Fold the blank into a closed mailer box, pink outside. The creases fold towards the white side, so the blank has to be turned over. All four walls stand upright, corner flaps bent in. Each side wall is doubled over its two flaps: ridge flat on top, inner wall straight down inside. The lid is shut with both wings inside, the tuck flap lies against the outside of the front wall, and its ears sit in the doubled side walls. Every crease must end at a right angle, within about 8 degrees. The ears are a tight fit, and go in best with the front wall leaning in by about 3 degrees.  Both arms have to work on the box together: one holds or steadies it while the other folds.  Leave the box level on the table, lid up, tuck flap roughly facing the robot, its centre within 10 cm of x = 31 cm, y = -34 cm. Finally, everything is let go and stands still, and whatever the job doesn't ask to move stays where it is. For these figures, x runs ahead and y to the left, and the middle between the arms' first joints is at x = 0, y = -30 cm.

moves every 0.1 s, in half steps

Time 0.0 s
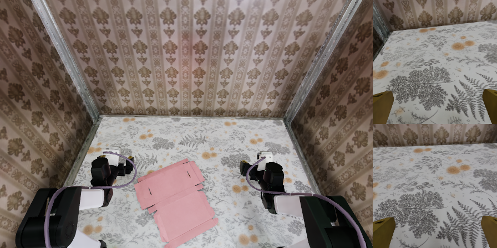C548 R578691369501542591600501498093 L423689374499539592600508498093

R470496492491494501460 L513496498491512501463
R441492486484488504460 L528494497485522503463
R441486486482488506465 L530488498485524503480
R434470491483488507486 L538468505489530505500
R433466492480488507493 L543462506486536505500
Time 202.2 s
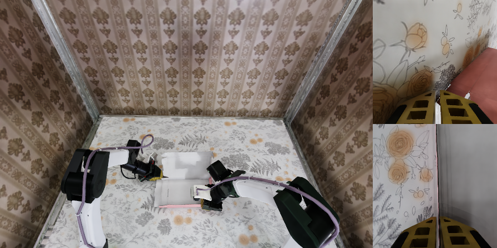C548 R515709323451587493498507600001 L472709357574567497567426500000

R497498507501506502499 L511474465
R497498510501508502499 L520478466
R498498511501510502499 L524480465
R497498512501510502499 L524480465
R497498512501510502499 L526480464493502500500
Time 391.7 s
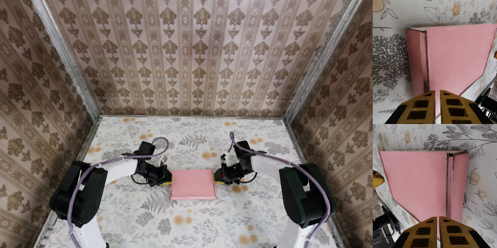C548 R529702349432573500573568500000 L485701348567574501574433504000

hold
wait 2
R500506497 L500502500
R499508498 L500506500
R499512498 L500508500
R498514501 L500510500
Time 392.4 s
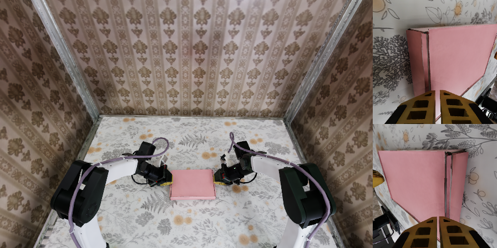C548 R529702348432573500573568500000 L485702348567574500574433504000

R500516500 L499510498
R500520500 L500514497
R500522500 L499516496
R500524500 L498518494
R500522500 L497516492
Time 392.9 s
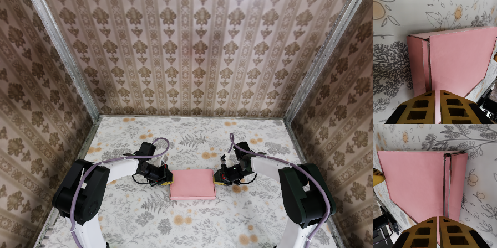C548 R529703348432573501573568501000 L486703349568574502573432503000

R500522500 L497514490
R500520500 L496514488
R499520498 L495514486
R500520497494500499500 L495514486
R500522497494500499500 L495514486
R500520497 L495514486
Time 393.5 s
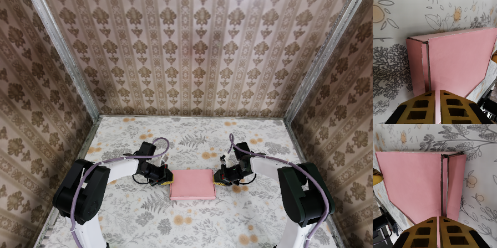C548 R529704349432573501573568500000 L486703349568573502573432502000

R500514497 L495514486
R502510499 L495514486
R502508499 L495512486
R502508499 L492512486495500504500
R502508499 L492512486495500504500
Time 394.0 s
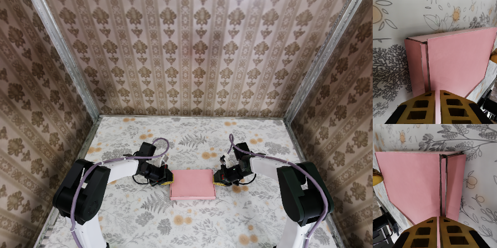C548 R529704349431573500573569500000 L486703349569573503573431502000

R502508499 L492512486495500504500
R502512499 L492516486494500505500
R502516499 L492520486494500505500
R503520498 L492524486494500505500
R503522498 L492528486494500505500
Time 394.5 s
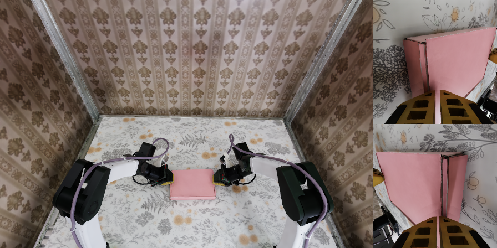C548 R529704349431572500572569500000 L487703349569572503572431501000

R505526496 L491532487494500505500
R505530496 L489536485493500507500
R505530496 L489536485493500507500
R505530496 L487536485491498509500
R505530496 L487534485491498509500
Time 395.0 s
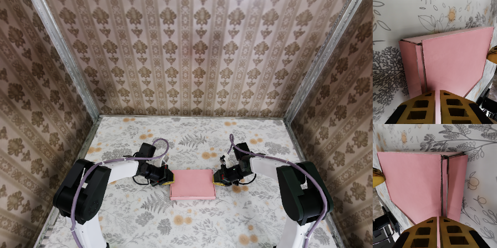C548 R529704349430571500571570500000 L487703349571570503570429500000

R505530496498500494500 L487536485490498510500
R505530496498500494500 L487536485491498511500
R505530496498500494500 L486534483491498511500
R505530496498500494500 L486536483491498511500
R505530496498500494500 L487536485491498511500
R505530496498500494500 L484540484491498511500
R505530496498500494500 L484544484491498511500
R505530496498500494500 L482550486491498511500
R505530496498500494500 L481554487491498511500
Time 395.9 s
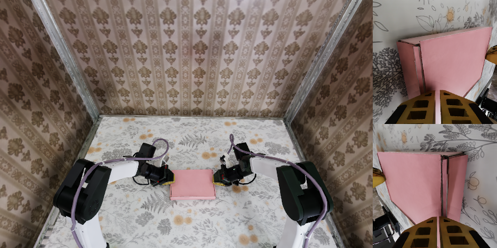C548 R529704349430571500571570500000 L488703350572569503569428500000

R505530496498500494500 L478560486489498513500
R505530496498500494500 L477564485491498514500
R505530496498500494500 L475564486490498517500
R505530496498500494500 L474564484492498520500
R505530496498500494500 L474564484492498520500
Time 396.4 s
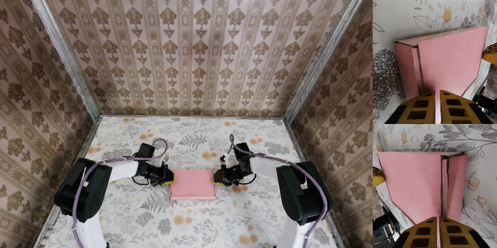C548 R529704349430571500571570500000 L488703350575567502567425500000

R505530496498500494500 L474564484494498522500
R505530496498500494500 L474566484494498522500
R505530496498500494500 L474566484492498523500
R505530496498500494500 L474566484492498523500
R505530496498500494500 L474564484492498523500
R503526498498500494500 L478556486492498520500
R503522498498500494500 L483546490493498517500
R502520499498500494500 L489538491492498516500
R502516499498500494500 L493530493493498515500
R500512500498500494500 L495522494493498515500
R499508498498500494500 L496516495493498515500
